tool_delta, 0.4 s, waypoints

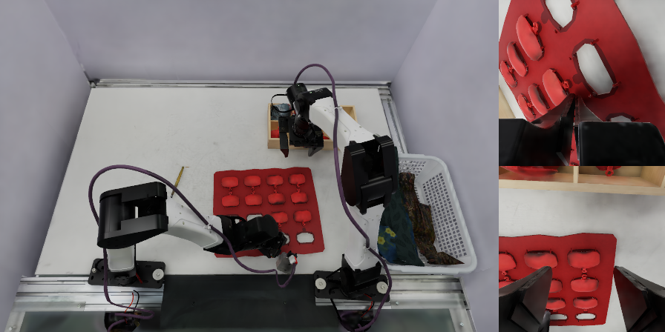R 163 855 553, 0 98 21, 100 -1 4, 65. L 84 927 331, 65 71 29, -43 65 -62, 0. Camera 944, 1 86 51, 100 -1 0

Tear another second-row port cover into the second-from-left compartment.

R340433516505482497501 L488529499492495503500
